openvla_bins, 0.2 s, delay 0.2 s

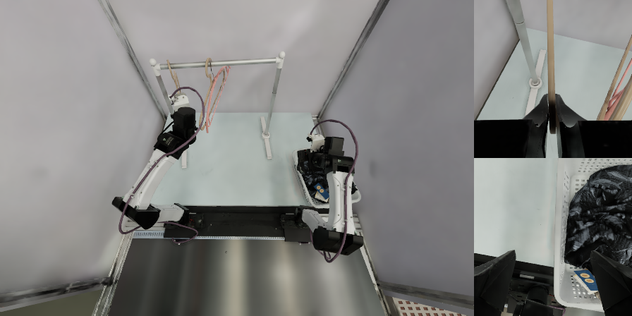R 334 36 811, -10 -8 99, 98 -17 8, 87. L -225 -163 751, -30 -63 72, 95 -26 17, 7. Camera 950, -1 -51 -86

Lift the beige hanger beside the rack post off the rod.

128 128 128 128 128 128 255 126 125 127 133 127 132 0
